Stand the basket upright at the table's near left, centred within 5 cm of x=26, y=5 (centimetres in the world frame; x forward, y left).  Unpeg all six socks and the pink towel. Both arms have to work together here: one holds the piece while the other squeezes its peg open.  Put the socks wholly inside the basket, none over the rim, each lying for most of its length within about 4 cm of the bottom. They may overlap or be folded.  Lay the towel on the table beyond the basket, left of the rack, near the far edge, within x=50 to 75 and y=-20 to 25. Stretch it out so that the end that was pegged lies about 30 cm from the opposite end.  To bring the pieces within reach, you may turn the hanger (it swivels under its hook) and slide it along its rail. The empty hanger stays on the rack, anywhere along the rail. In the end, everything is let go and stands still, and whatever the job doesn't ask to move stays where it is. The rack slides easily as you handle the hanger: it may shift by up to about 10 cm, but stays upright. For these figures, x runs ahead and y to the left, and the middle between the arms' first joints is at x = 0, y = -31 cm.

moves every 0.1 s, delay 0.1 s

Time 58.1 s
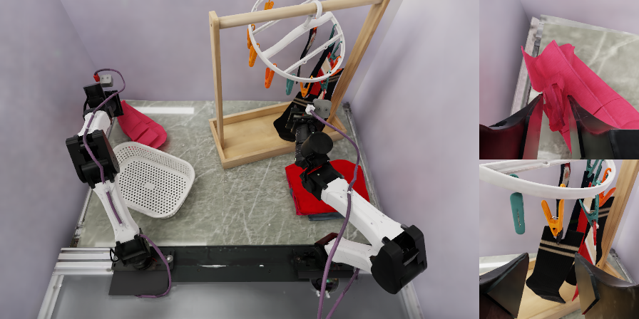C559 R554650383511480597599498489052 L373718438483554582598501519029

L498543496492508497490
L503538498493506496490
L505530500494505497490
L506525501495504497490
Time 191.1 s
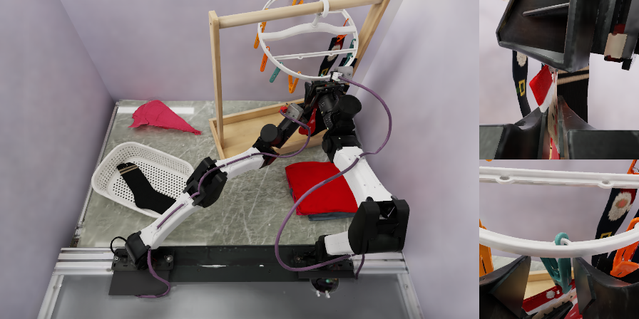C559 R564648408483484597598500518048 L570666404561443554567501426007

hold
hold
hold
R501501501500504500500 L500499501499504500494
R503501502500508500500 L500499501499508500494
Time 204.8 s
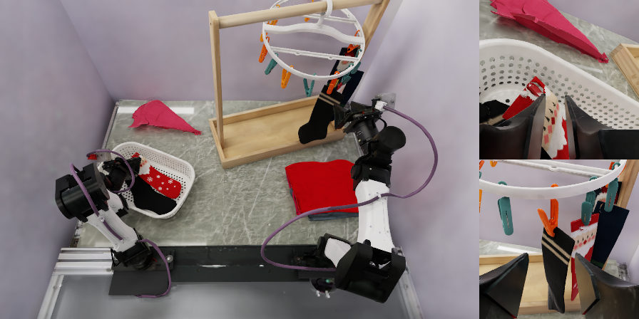C559 R584647385474481595596501527052 L406720378515507599589455490023

R482499531503462500500 L494495492497497501500
R471490520504470499500 L487489483492494503500
R467478514507478497500 L481489475488491504500
R467481512506487497500 L490485475486492506506
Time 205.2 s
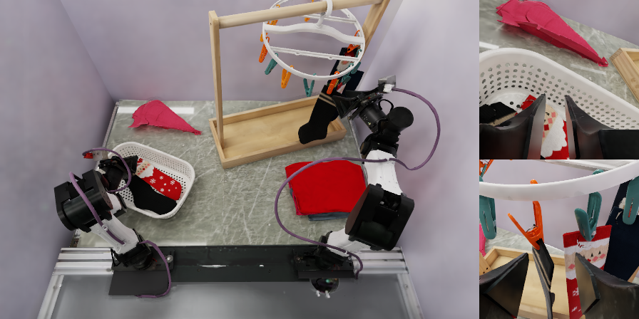C559 R584650399448482583584506554052 L403715376511507599590457493023

R467489515503493498500 L500486480484494506506
R469498509500500500496 L521482495486499508517
R471502504498506501500 L534475507488502510513
R473504499498512501494 L551474511491506511520
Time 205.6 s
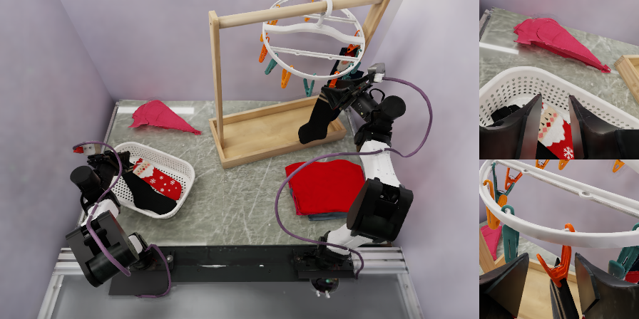C559 R573645403439479577578501562051 L404699373506509599595468497037

R473503493498515500500 L554475510494506511512
R473506492498517500500 L558482504498507510515
R475508494498519499500 L563486502501509508508
R478510500498522499500 L567487500504510507513
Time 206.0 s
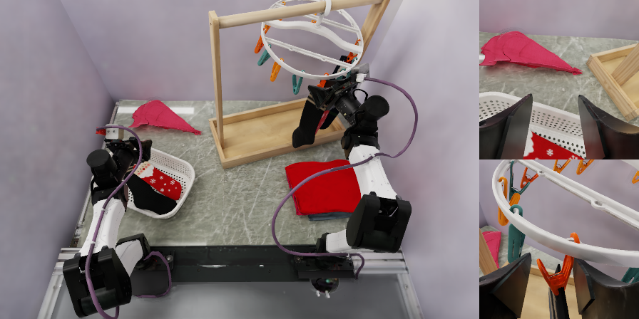C559 R562643400445478581583502556047 L426686375520509598596479482056

R481511502498523499500 L569482501507511507508
R495512505498521499500 L569477502510511507513
R509512507498518498500 L569471503513511507508
R520514507497514498505 L570470506515510506513
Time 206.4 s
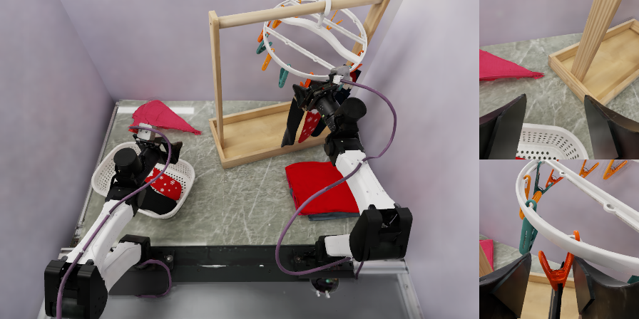C559 R552642400456478587589501545047 L452681373539505592591486462070

R521514505497510498505 L572469507516509505508
R515512503498507498505 L573470509516507503508
R511511501498505498500 L574470510516504501500
R507510500499504498500 L575472513516500498500
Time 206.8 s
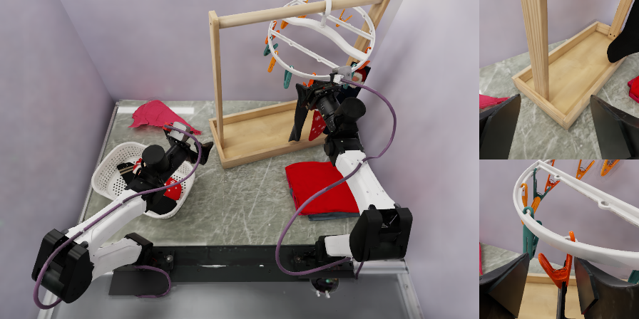C559 R555643402463479590592502538051 L478676372554499584584495446082

R505510500499503498500 L575475514516498495500
R505510500499503498500 L575477515515495493500
R505510500499503498500 L575477516515494492500
R505509499499502498500 L575475515515493490500
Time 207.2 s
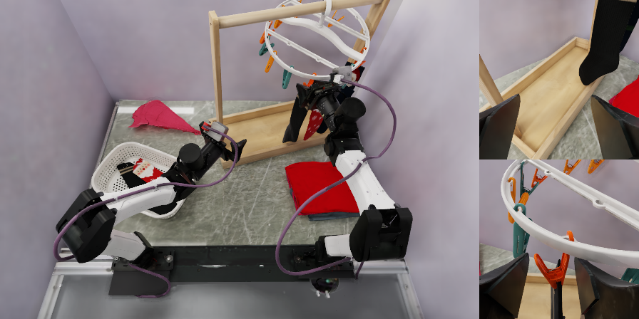C559 R556643402464479591593502537052 L502673374559491580580500440083

R503506499 L576476514515494490500
R502501498 L571480512513494490500
R501498498 L567483510512494491500
R500498498 L549487507509495493500
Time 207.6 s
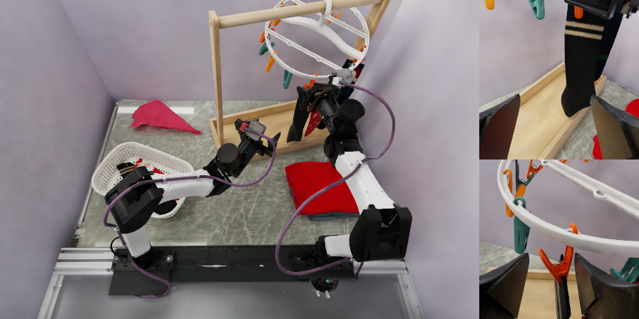C559 R557646402465481592593501536052 L531668378557476579581501441083

L534491504507495495500
L515496502504496497500
L505498502503496498500
L502502500502497499500
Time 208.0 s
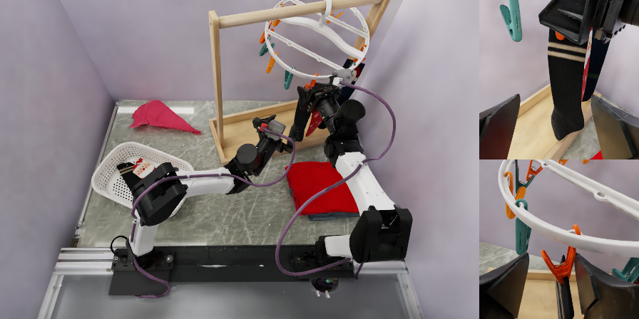C559 R557645401465481592594500535052 L542665380554469578582500443083

L502505500
L503506500
L504507499
L504507499
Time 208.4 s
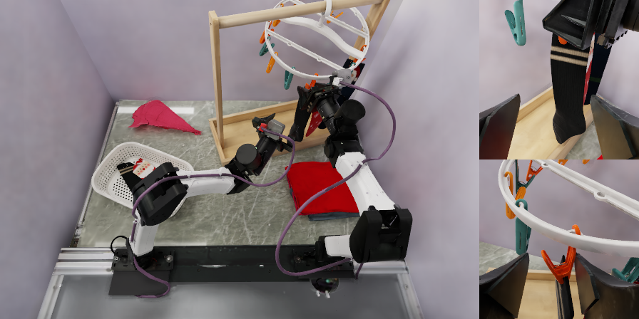C559 R557645401465481592594500535052 L542664380552467579583500445083

L503505498
hold
L499497500
L499498501
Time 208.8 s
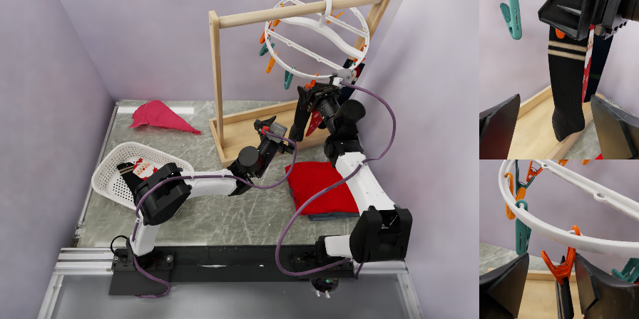C559 R557645401465480592594500535052 L543666379552468579584501445083

hold
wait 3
R502502503498496500500 L507501504503498499500
R504504505497492499500 L514501508506496497500
R506505508497490499495 L528504517512490493500
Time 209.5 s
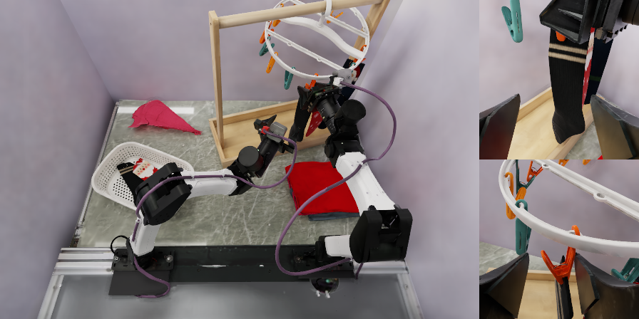C559 R558645401464481591593500536052 L543665380551465579584501446083

R503505509496488499495 L539510522516486492500
R497499507497489500500 L538508527515487493500
R494492503500492501500 L528505530511490496500
R493490500500495501500 L515494533506493498500
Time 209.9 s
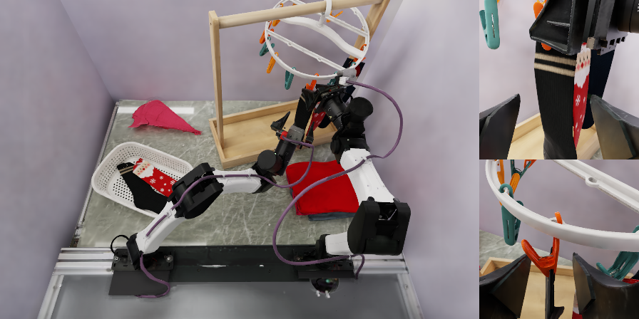C559 R561649404457485589590500543047 L557669388540451578589501454083

R494491501500497502500 L510484535504496498500
R496491502 L509490539501497501500
R497491502 L511506543498498505500
R498492502 L514520537496500508500
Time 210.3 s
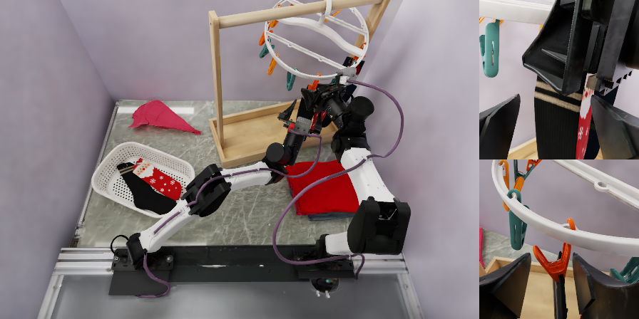C559 R560648403455484588589500546047 L561659396531441575591495459083

R499497502 L517525528495501510500
R499502502 L516524516495503510460
R500505502 L513518508496503508460
R500504501 L510514505497504506460
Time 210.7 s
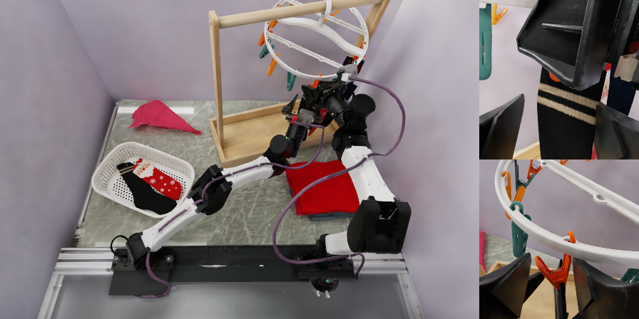C559 R560646404455483588589501546047 L563662403531444577592498461059

L508511505498503505460
L507510504498503504460
L507509504499503504476
L506509503499503503489
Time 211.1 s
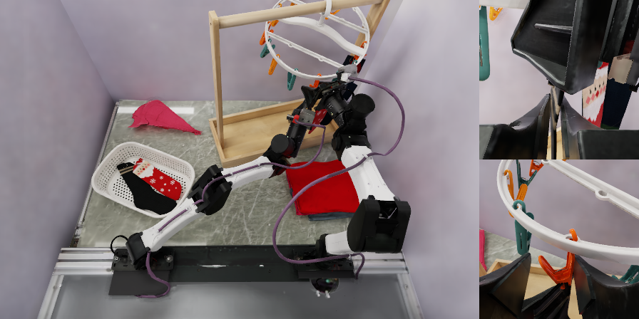C559 R560647404455484588589502546047 L563663403532445577592499461012

L505508503499503503489
L504508503499502503489
R499499499 L503508503499501502490
R499499499 L502508502
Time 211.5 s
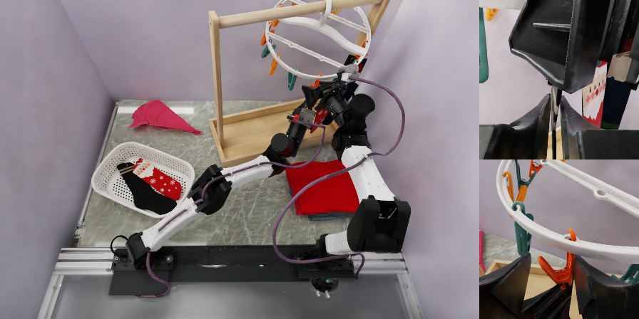C559 R560647404456484589589502545047 L564663404535445576591500459012

R498499499 L501508502
R498499499 L501507502
R498499499 L500507502
R498499499 L500506502
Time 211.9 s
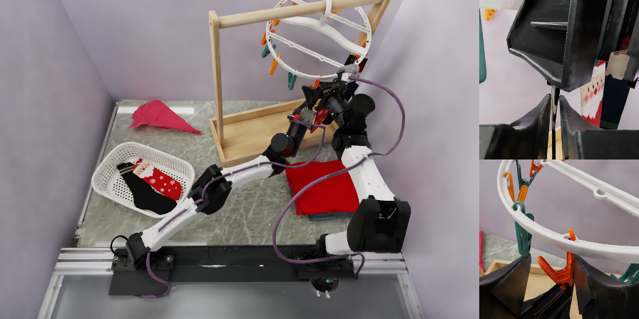C559 R561647404456484589590502544047 L565664403536445576591501458011

R498499499 L500506502
R499498499 L498502501
L497497500
L496496500
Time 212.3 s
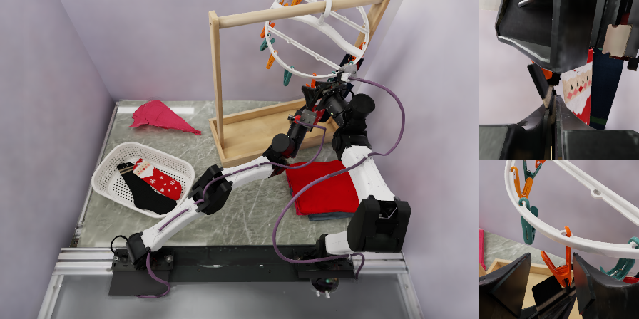C559 R560647404455484588589502545047 L566666404537447576590502457004

L496496500
L497496500
L497496500
L497496499
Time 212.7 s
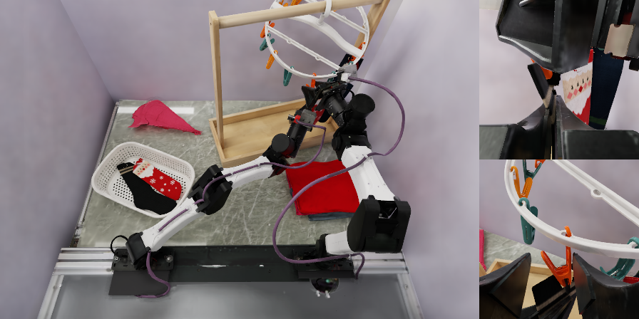C559 R560647404455484588589502545047 L565666404537447577591502458004

L498496499
L498496499
L499496499
L499496499
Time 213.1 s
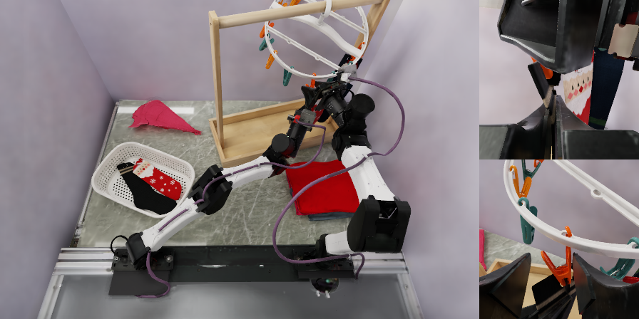C559 R560647404455484588589502546047 L565666404536448577591501458004

R500501502 L499496499
R500503505 L499496499
R501508510 L499496499
R501513515 L499496499
R502516517 L499497499
R502516515 L499497499
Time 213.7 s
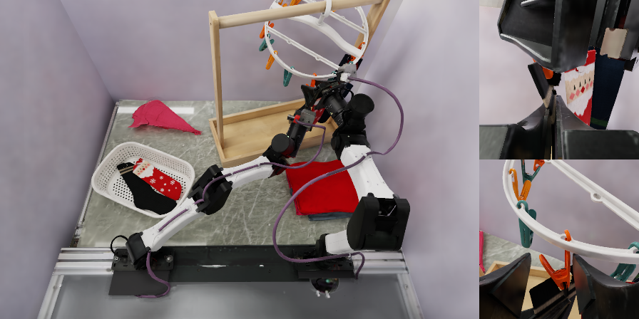C559 R560648406455483588589501546047 L565666404536447577591501459004

R502510510499500500460 L500497499
R502505506500500499460 L500498499
R502504505500500500465
R498506503498498500481 L502500500
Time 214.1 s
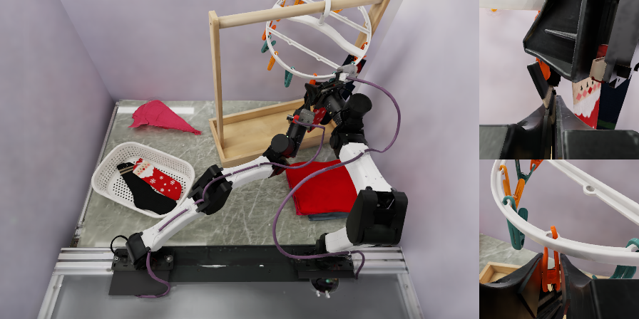C559 R561649408457483588590501544020 L564665404535446577591500459004

R498506503498499500482 L502500499
R499506503498499500482 L502500499
R499506503
R499506503
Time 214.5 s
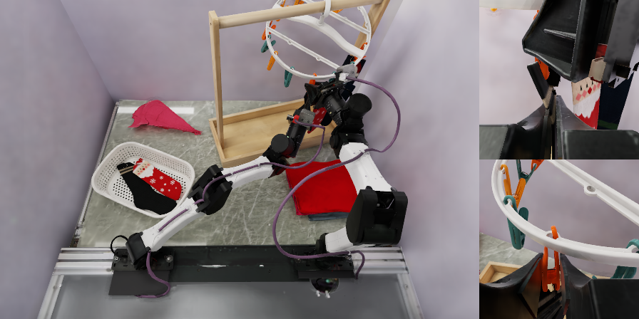C559 R561649408456483588589501545019 L564666404535447577591500459004

R499505502
R500504501 L501499499
R500504500 L501498499
R500504500 L501497499
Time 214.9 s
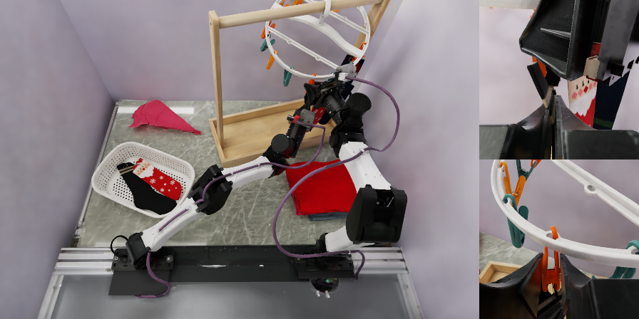C559 R561650409455483588589501545019 L564666404535447577591501459004

R500504500 L501497499
R500504500 L501497499
R500503500 L501497499
R500503500 L501497499
R500503500 L501497499
R500503500 L501497499
R500503500 L501497499
R500503500 L501498499
R500503500 L500501497
R500503500 L499504496
R500503500 L494507488499501501496
R500503500 L489510481497500501496
R500503500 L477497468495500501496
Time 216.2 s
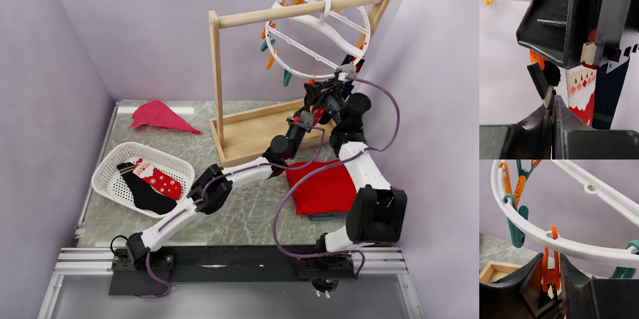C559 R561650409455483588589501545019 L565668404537448577591502458004

R500503500 L464471458495499497496
R500503500 L452454451496501493496
R500503500 L444443452498503489496
R500503500499500500528 L433452462499508487496
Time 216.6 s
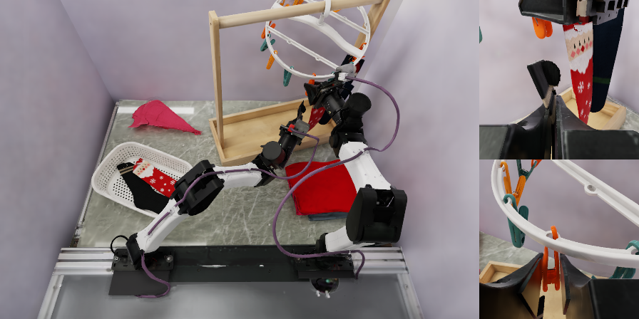C559 R560650409455483588589501546019 L556672393546462580588511455004

R501503500499500500528 L429471472499513489496
R501503500499500500525 L428487478499518491496
R502496500 L426490484500520492496
R503492500505501500500 L427487482500522491496
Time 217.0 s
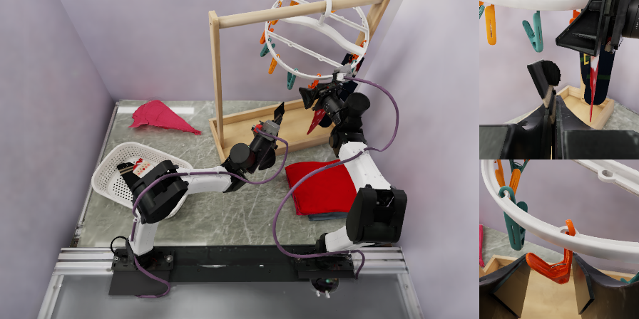C559 R560653408454487588588503547046 L534664383554463575582507444004

R503491500505501500500 L431482476501524491496
R502491500505501500500 L438481473502525491496
R502493500504501500500 L443483473502525492496
R502495500503501500500 L460489477501521493496
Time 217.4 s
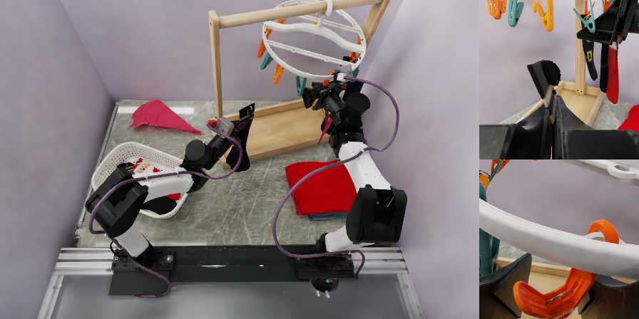C559 R560652408454485587588502547046 L510661379566462565571503429004

R502498501 L474495481500517495496
R502500501 L491498486500511496496
R502501501 L498500491500507496496
R502502501 L499499496500503496496
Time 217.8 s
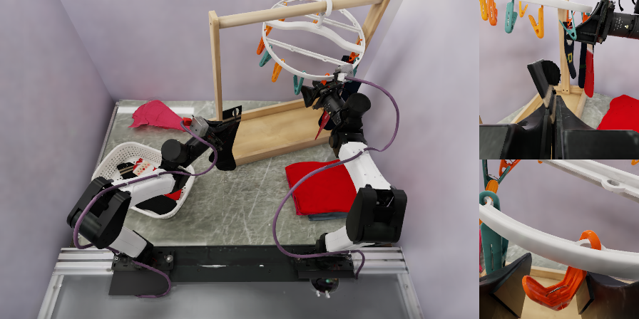C559 R560650408454483587588500547046 L501659374575460553559502419004

R502503501 L496498500500500495496
R501502501 L495499503500498495496
R501502501 L494499504500497495496
L494499505500496496496
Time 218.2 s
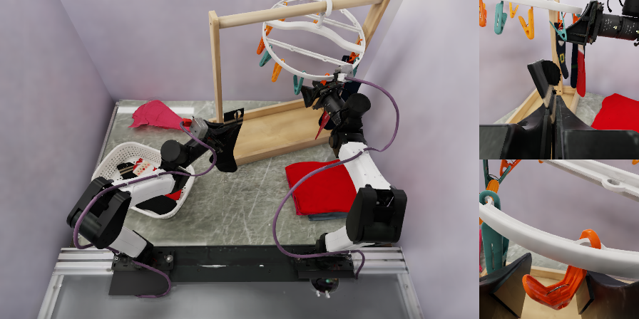C559 R560650408454483587588500547046 L502659372577460550555502417004

L495501506499497497496
L497502507499497499496
L498504506498497500496
L499504504
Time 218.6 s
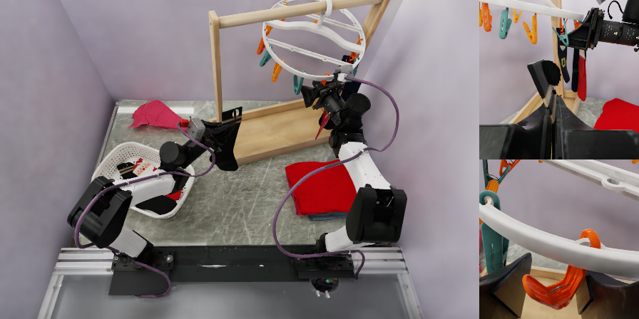C559 R560651409454483587588501547046 L501658372575457550556501417004

L500502502
L501502501
L501503500
L502503500
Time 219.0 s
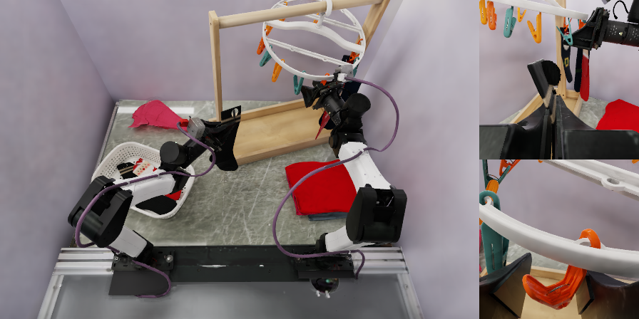C559 R560651409454483587588501547046 L500658373574457552558500418004

L502502500
L502502499
hold
hold
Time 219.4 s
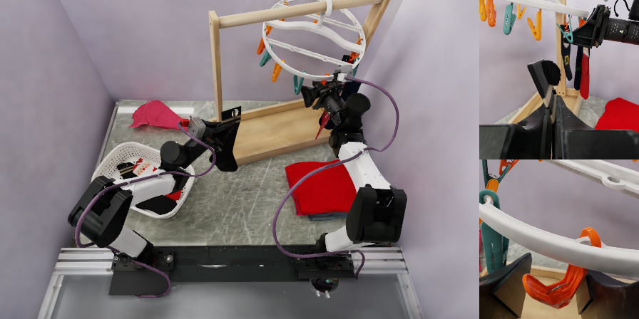C559 R560651409454484587588501547046 L501659374574458553558499418004

hold
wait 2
R494499499500502500500 L492502493501497500496
R489498497501504500500 L486505487500493500496
R478497495501508500500 L469513472500484501496
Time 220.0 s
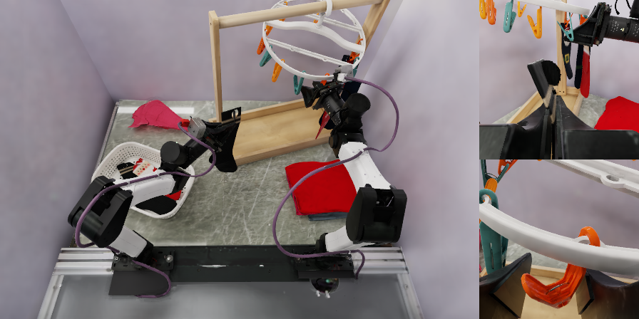C559 R560651409455484588589501546046 L500661373574460554559499419004

R466495491502510500500 L456511460501477500496
R461493489503514500500 L447512455501473501496
R463489489505517499500 L441512461501471501496
R469488494506521499500 L438514482498474501496
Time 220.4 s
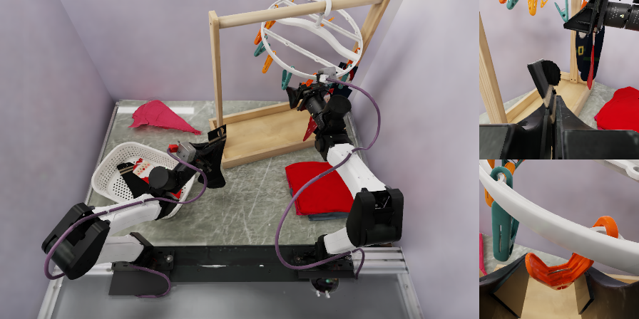C559 R549652408459485590591504542046 L490666361566461564570499428004

R473489498506524498500 L437520499495478502496
R478488505507526498500 L438520516492486502496
R480487512507527499500 L439521525491492502496
R497482514508522499500 L445522524489499501496
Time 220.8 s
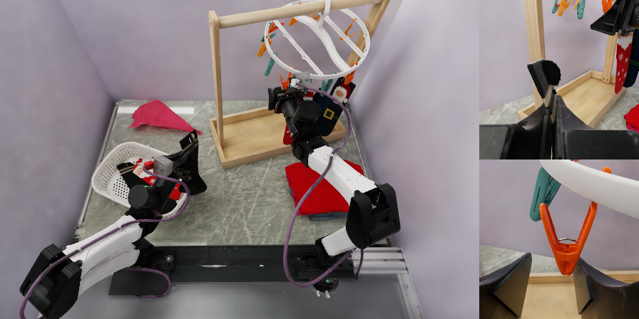C559 R533653407475484596597501525046 L466668358545460580587499451004

R514477510508516500500 L456522518489506499496
R524474505508511501500 L464527512487508497496
R522471503509507501500 L468529510486508495496
R514472500508504501500 L469532506486504493496
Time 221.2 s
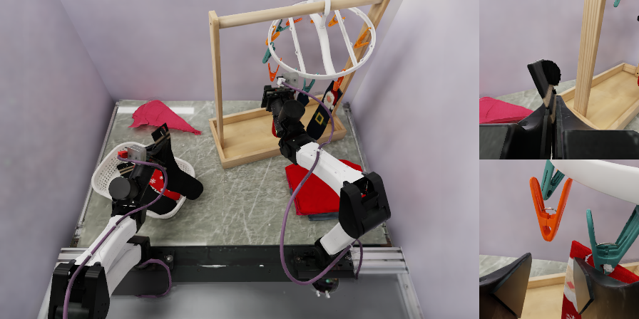C559 R533655410489484598599499511046 L445674367535469588592495461004

R507473498508501501500 L468531504487500492496
R504474497508500501500 L465533503487498492496
R503474497508500501500 L463532503487496492496
R503474497507500501500 L460534503487496491496
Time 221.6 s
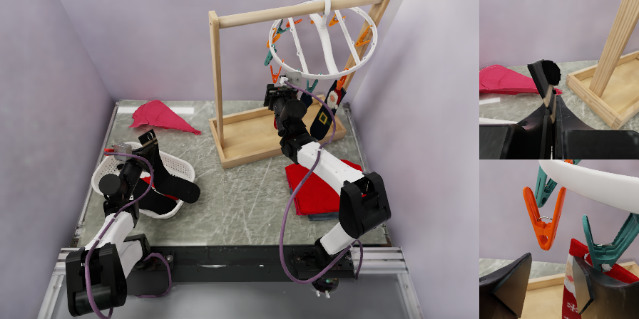C559 R535655411491484598600499509046 L433684370529480594593484468004

R503475497507500500500 L460535502488498491496
R503478494507500500500 L462534500489498492496
R503481490506500501500 L464533500491498492496
R504490477504500501500 L469527500494497493496
